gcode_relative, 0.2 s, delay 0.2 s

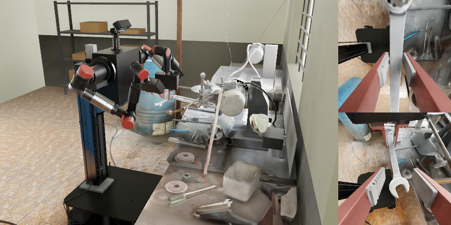R 284 -49 318, 14 69 -71, 98 -20 0, 41. L 287 88 262, -4 11 -99, 100 1 -4, 22. Camera 944 -1679 853, -32 88 -34, 94 34 0

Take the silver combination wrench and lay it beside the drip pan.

T1 G91 G1 X0.0 Y0.0 Z0.0 A0.0 B0.0 C0.0 S42.2
T2 G91 G1 X0.3 Y-0.7 Z-0.1 A0.0 B0.0 C0.0 S0.0
